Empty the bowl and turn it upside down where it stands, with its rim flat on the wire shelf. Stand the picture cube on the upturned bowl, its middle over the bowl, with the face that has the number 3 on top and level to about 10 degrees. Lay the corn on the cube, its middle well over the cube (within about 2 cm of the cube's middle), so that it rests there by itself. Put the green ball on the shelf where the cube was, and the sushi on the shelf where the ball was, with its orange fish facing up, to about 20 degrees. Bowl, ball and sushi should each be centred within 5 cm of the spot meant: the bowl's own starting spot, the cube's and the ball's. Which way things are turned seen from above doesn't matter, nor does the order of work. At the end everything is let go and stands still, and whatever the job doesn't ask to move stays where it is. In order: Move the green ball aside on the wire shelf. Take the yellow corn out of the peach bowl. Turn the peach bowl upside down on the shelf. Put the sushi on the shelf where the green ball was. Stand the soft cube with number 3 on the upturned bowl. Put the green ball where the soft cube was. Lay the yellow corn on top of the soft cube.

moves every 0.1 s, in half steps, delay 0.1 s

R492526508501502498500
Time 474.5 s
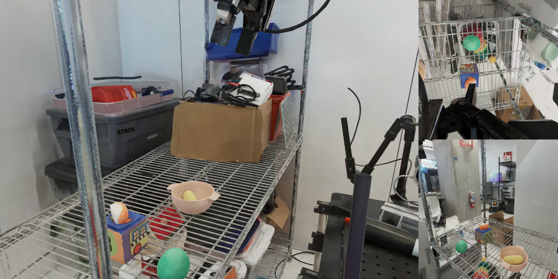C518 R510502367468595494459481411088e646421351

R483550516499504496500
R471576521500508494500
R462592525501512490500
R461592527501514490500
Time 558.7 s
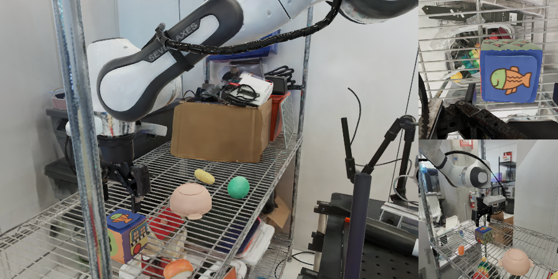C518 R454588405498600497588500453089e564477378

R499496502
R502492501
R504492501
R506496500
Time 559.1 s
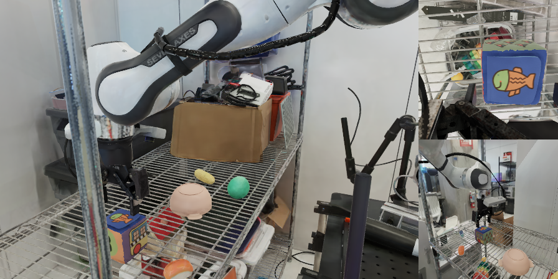C518 R453587405498600497588500452089e563479378

R506496500
R506496500
R506496500
R506496500
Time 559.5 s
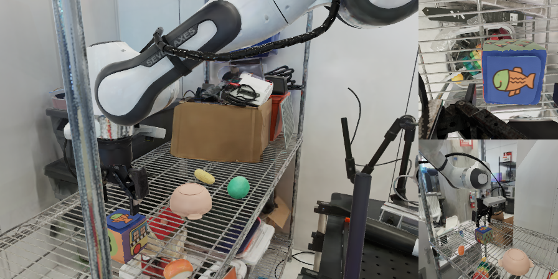C518 R453587405499600498588500452089e563479378

R506496500
R505496497
R505498497
R505498497
R505500497
R504500499
hold
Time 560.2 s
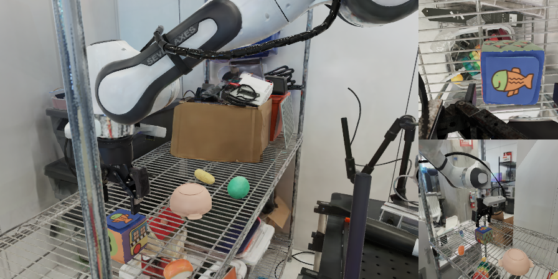C518 R454587405499600497588500452089e563478378

hold
hold
hold
hold
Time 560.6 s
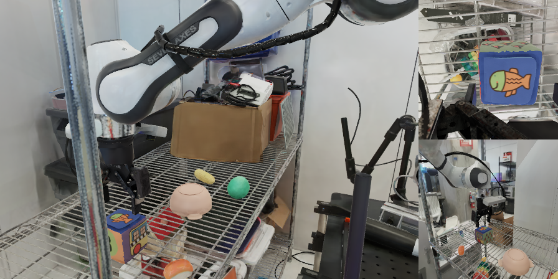C518 R455587405499600497588499452089e563478377

R488510497500504500500
R479520494499506502500
R480538498499510502500
R482554503499510502500
R481552507501508502500
R478554511
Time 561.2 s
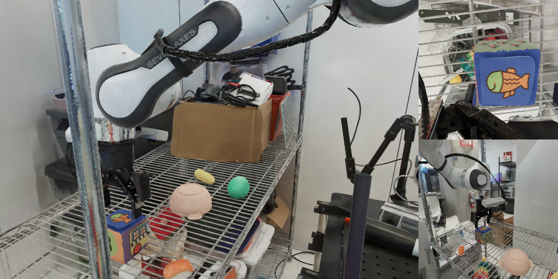C518 R455591404500600496586498448089e563479377

R476550512
R474546511
R474542511
R475534509
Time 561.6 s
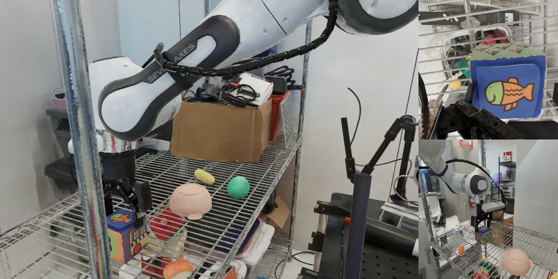C518 R456595404500600497585498448089e562482378

R479530509
R483530508
R486530506
R490530506
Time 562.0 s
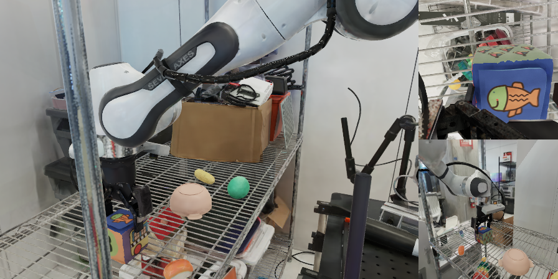C518 R455598404500600497585498447089e562483378

R490528506
R490524506
R488518505
R488516505
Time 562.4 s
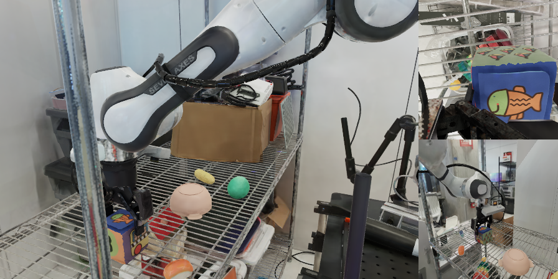C518 R456599404500600497585499447089e562484378

R488516505
R490514506501500502460
R490512506499500502460
R491506504500500500460
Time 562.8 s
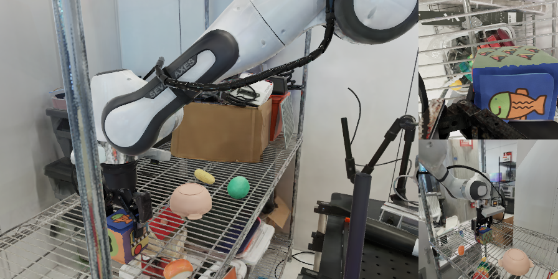C518 R455601404499600497585500447076e562485378

R491502504500500500460
R495502503500500500460
R499502502501500498460
R502502501501500498460
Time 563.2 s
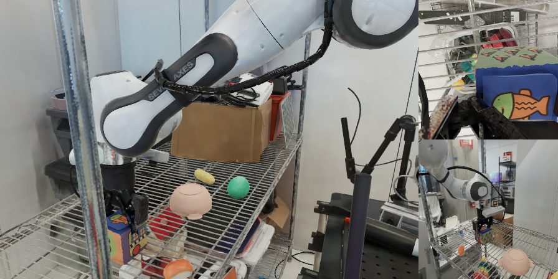C518 R454601405498600497585501447070e561486378

R504500501
R506500500
R506500500
R506500500
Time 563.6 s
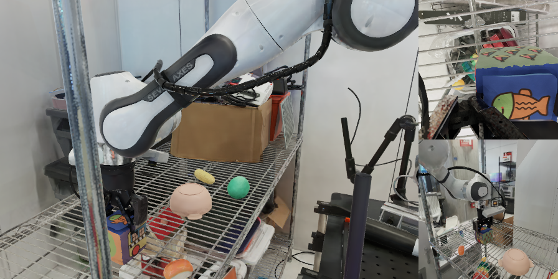C518 R454601405498600497585500447070e561487378

R506500500
R506500500
R504500499
R504500501
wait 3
R509484498500498500490
R518470497500496500490
R518458497500488500490
R517448499500478500490
R508448500498466499490
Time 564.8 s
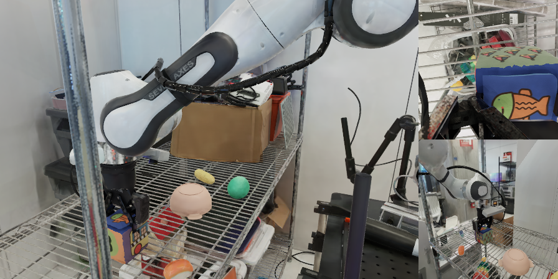C518 R455599405499600498586500449070e562485378

R500450500496454501490
R499458498496448501490
R495466496495444503490
R495468495495444503490
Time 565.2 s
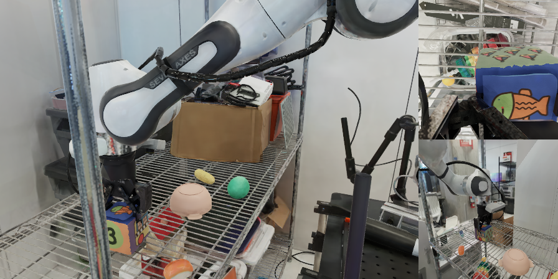C518 R455595406501600499595499469070e562483379

R493470494495442503490
R489480495495444503490
R485490496495448503490
R482502497495458503490
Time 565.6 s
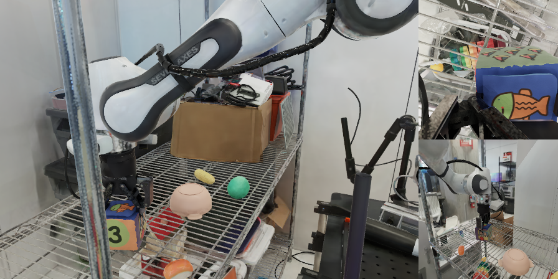C518 R455594406502600499600498495070e563483380

R480510498495470503490
R478516498495478505490
R475516499495482505490
R482512497495488505490
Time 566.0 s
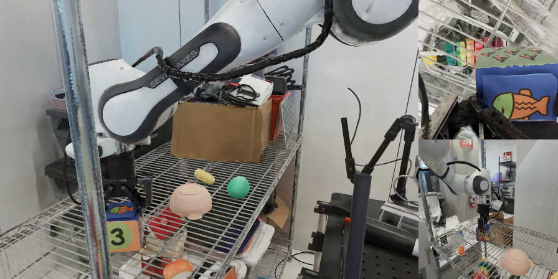C518 R455597406503600499600497506070e562485380

R489508495495490505490
R494504492495492505490
R494500492495494505490
R491496493494494507490
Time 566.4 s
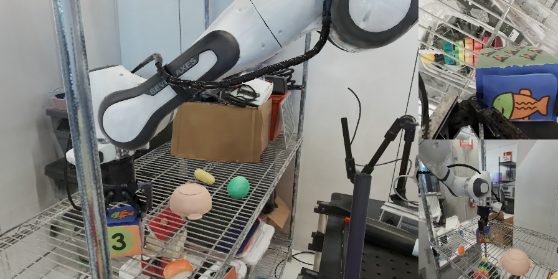C518 R455599406503600499600497508070e562487380

R491494493494494507490
R491494495494494507490
R491494495494494507490
R491494493494494507519
R491494495496496505519
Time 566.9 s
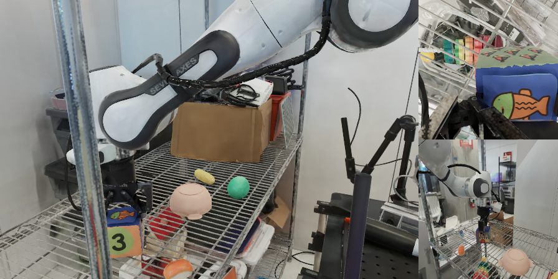C518 R455599405502600498600498509070e562487381

R495496496497498503519
R499496498499498502512
hold
hold
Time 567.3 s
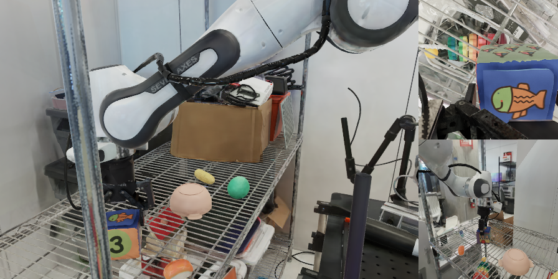C518 R454599405500600496599500510088e562487382

R504496499
R504496501
R502496501
R502496501
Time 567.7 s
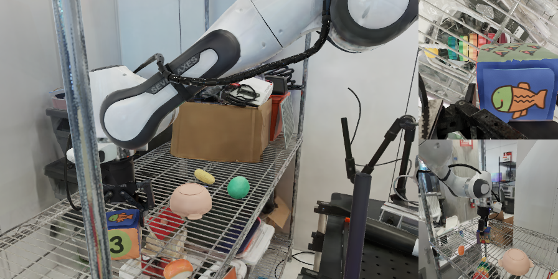C518 R454598405500600496599500511088e562487382

hold
hold
hold
hold
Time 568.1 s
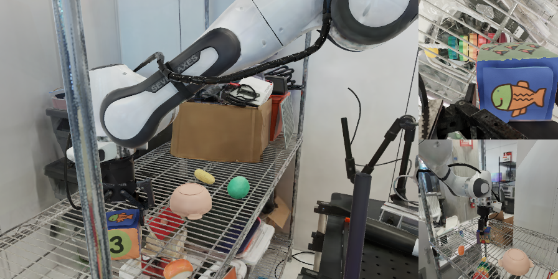C518 R454598405500600496599500511088e563485382

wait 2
R503482497
R507466491
R513446497502502501500
R517434505504502499500
R512436508515502500500
R506446508523502500500
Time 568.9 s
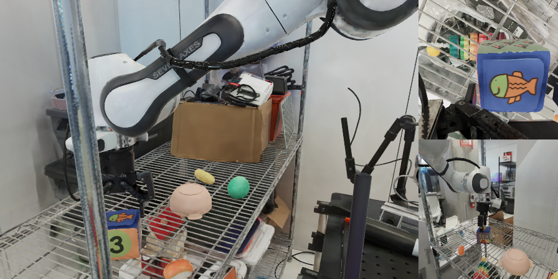C518 R455590405500600498599501511088e564480380

R504466501535502501500
R502482494545504504500
R501494490550504506500
R501498488552504506500
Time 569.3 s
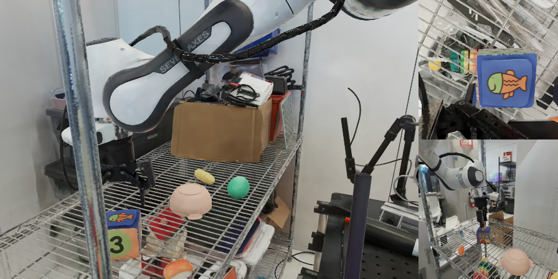C518 R455586406499599516599499512088e564474375

R496504491554502507500
R491508495552502508500
R488506499537502508500
R490502497537502508500
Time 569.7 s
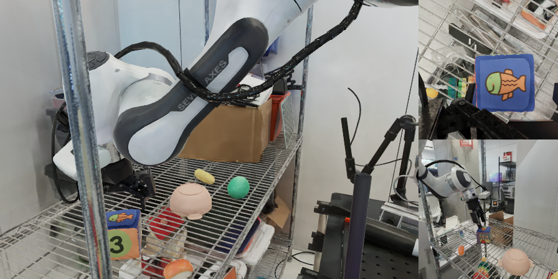C518 R456587405498592540599498511088e563472364

R492498500541502509500
R484498500545502510500
R474500491545500510500
R468502487535498510500
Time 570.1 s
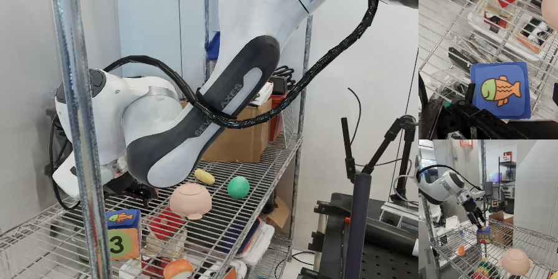C518 R457585406496582557599498510088e562473357

R475504485531498509500
R481504486527500508500
R485502487521500506500
R485502487515502504500
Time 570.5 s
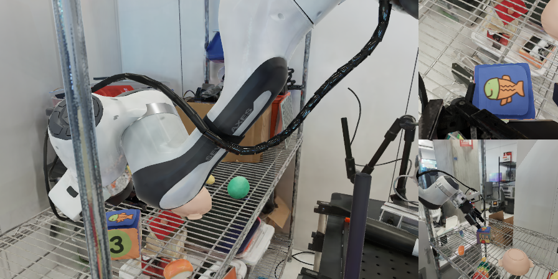C518 R456586405494575566599498511088e562475351

R485502487510500503500
R482500489507500504500
R482500491507500504500
R480502488507500504500
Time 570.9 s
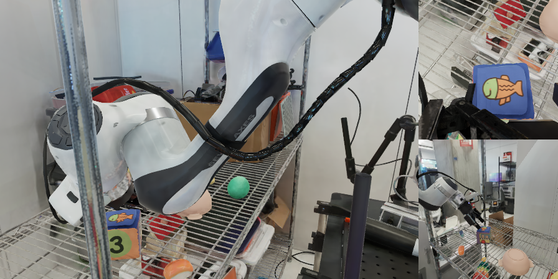C518 R457586405494574567599498510088e562476349

R482502489505500504500
R484502489
R487502496
R491500502
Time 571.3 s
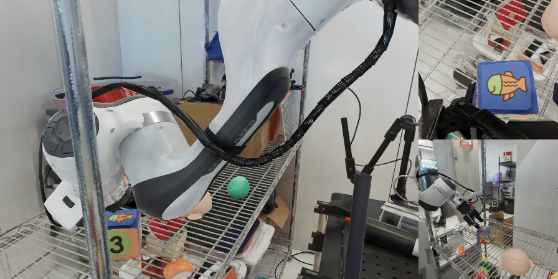C518 R455586403493572569599499511088e561477348

R495500505
R499500504
hold
hold
